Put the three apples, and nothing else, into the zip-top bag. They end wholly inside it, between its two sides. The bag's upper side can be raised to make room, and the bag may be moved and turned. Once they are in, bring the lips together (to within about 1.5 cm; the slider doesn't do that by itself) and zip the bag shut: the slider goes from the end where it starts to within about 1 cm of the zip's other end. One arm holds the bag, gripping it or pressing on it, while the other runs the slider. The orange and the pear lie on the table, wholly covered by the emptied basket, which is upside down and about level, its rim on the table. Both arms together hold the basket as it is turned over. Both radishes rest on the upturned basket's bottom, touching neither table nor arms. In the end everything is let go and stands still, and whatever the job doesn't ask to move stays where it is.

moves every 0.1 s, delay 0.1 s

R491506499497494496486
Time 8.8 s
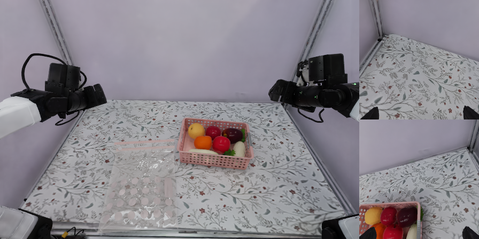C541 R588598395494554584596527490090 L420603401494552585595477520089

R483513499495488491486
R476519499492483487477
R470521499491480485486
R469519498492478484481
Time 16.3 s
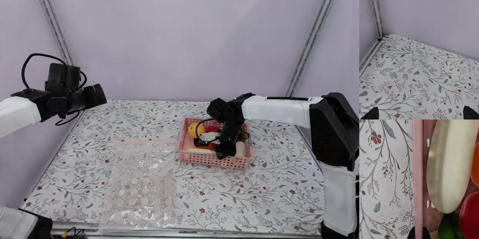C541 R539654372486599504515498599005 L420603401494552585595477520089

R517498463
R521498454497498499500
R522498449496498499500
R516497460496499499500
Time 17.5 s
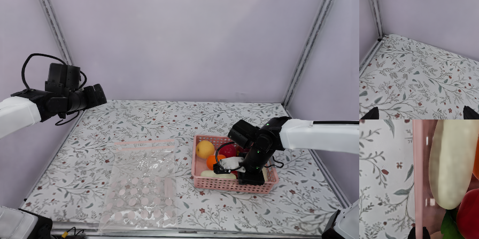C541 R554653341487599505508496600005 L420603401494552585595477520089

R516498460496500500500
R518498459496500500500
R517498461496500500500
R515499465497500500500
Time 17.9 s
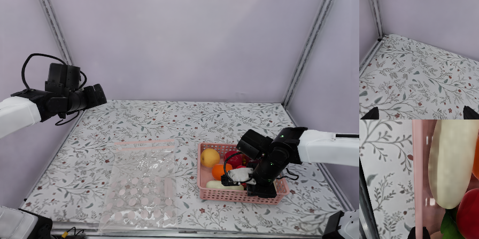C541 R558653331486599504507497600005 L420603401494552585595477520089

R514498467496500500500
R512498472496501499500
R511499476497501499500
R510499477497501499500
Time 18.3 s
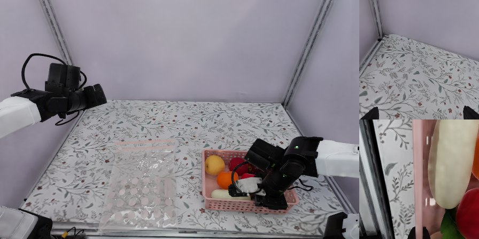C541 R561653325486599504506497600005 L420603401494552585595477520089

R509499483
R508499485
R507500487
R508500486
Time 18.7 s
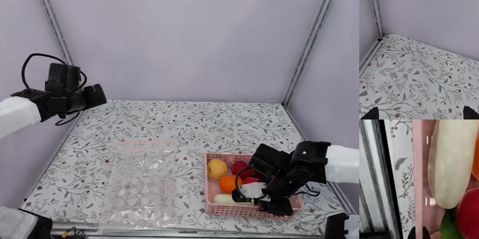C541 R562653321486599503506498600005 L420603401494552585595477520089

R508500485
R509500485497500499500
R508500487
R506500489
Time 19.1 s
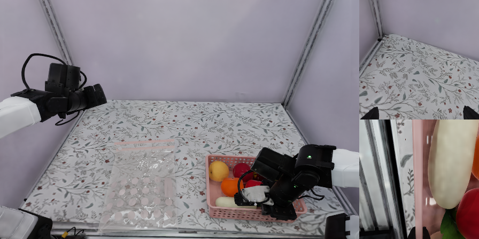C541 R564653319486599503506498600005 L420603401494552585595477520089

R505500491
R504500492
R504500493
R504500493
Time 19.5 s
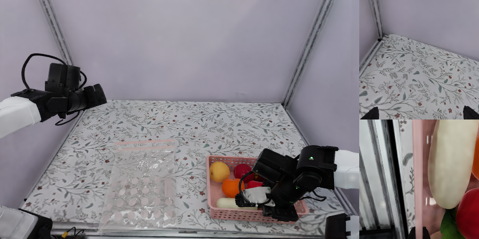C541 R564653318486599503506498600005 L420603401494552585595477520089

R504500494
R503500495
R503501496
R502501496
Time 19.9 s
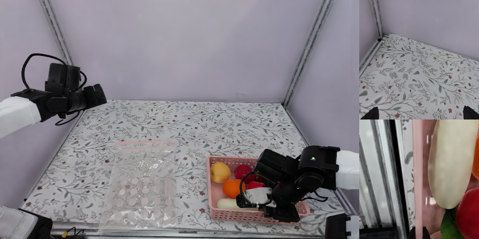C541 R564652318486599503506498600005 L420603401494552585595477520089

R502501497
R502501497
R501501497
R501501497
R502501497
R502501498
R501501498
R501501498
R501501498
R501501498
R501501498
R501501498
R501501498
R501501498
R501501498
hold
R501501499500500500520 L501510502498502497478
R501500499500500500520 L502520504497503493478
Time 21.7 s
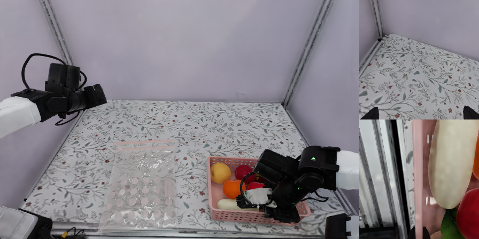C541 R566653315488599497507503600016 L420604401495552585595477520075

R497484505505500505515 L502528506495504491464
R488466516513500513500 L501531508495504490478
R486458518516500516500 L503525509497504490486
R477450524516502519500 L504523510498505489478
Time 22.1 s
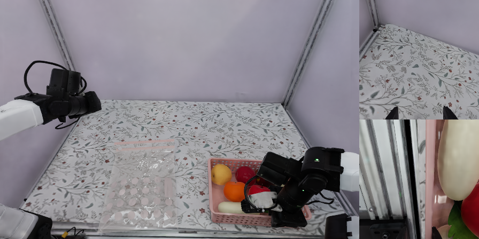C541 R567648313482598499506502600024 L420613401502558581594472518043

R470450530514505520500 L505524510498505488478
R472462529511505515500 L504518510499504490486
R465470533507509515500 L504519509498504489483
R458476537503512514500 L504518508499504489484
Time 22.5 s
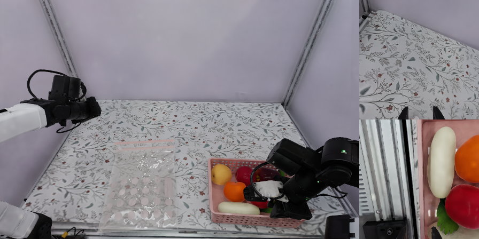C541 R563641315474597501509501600024 L421619403509561579592466517019

R455477539502513515500 L503517507499504489490
R448475545503514518500 L503523505497504487491
R445475546503515519500 L504524504496505485492
R447472545505514520500 L503521503497505485500
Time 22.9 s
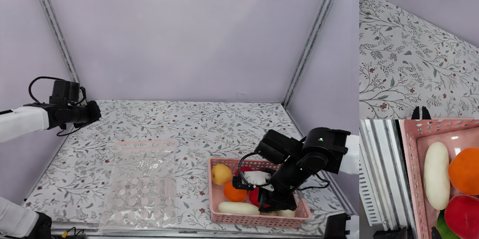C541 R553639321469595493523514596024 L421627403518564575588456516000

R445473549504515520500 L503522501496506483500
R445475551503515520500 L504521499496507481500
R449476551503514518500 L505519499497507482500
R448478553503514519500 L505516496496507481500
